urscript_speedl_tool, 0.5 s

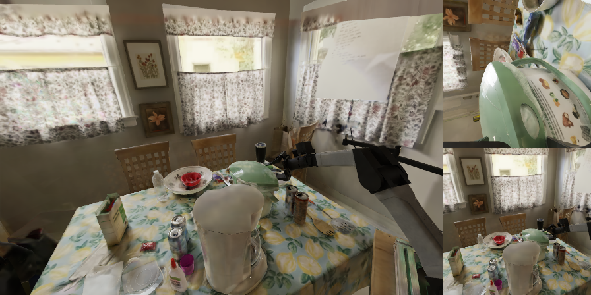R 227 453 777, -73 43 53, 36 90 -23, 74. Camera 662, -2 36 93, 100 7 0

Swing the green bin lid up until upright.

speedl(in_tool([0.001, 0.001, -0.001, 0.00, 0.00, 0.00]), a=5)
rq_move(1)
